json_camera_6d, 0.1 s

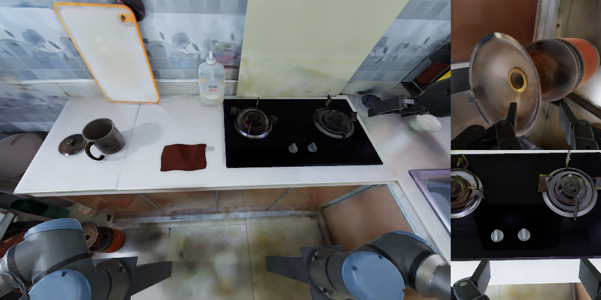R 433 -98 469, -5 4 100, 100 0 5, 87. L -776 552 880, -17 -11 98, 15 98 13, 44. Camera 697, 4 -52 -85
{"right": {"position": [0.433, -0.098, 0.469], "rotation": [0.000, -0.999, 0.041, 0.999, 0.002, 0.047], "gripper": 0.087}, "left": {"position": [-0.776, 0.552, 0.880], "rotation": [0.974, -0.172, 0.147, 0.153, 0.979, 0.131], "gripper": 0.044}}

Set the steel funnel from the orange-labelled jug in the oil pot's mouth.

{"right": {"position": [0.433, -0.098, 0.469], "rotation": [0.000, -0.999, 0.041, 0.999, 0.002, 0.047], "gripper": 0.087}, "left": {"position": [-0.776, 0.552, 0.880], "rotation": [0.975, -0.171, 0.146, 0.152, 0.980, 0.132], "gripper": 0.042}}
